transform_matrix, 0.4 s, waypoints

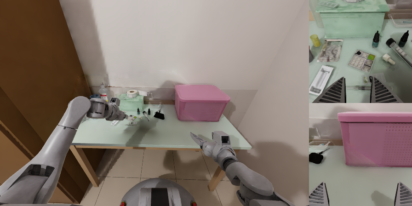R 331 -256 118, 94 0 -34, 0 -100 0, 118. L 506 257 108, 71 -6 -70, -9 -100 0, 44. Base. Camera -119 25 597, 86 0 -51, 0 -100 0
right matrix: 0.342 0.000 0.940 0.331 0.003 -1.000 -0.002 -0.256 0.940 0.004 -0.342 0.118; gripper: 0.118
left matrix: 0.702 -0.085 0.707 0.506 -0.058 -0.996 -0.062 0.257 0.710 0.002 -0.705 0.108; gripper: 0.044
base: 0.000 0.000 0.000

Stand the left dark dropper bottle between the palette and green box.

right matrix: 0.341 -0.001 0.940 0.331 0.005 -1.000 -0.003 -0.256 0.940 0.005 -0.341 0.118
left matrix: 0.702 -0.085 0.707 0.506 -0.058 -0.996 -0.062 0.258 0.710 0.003 -0.705 0.108
base: 0.018 -0.009 0.000
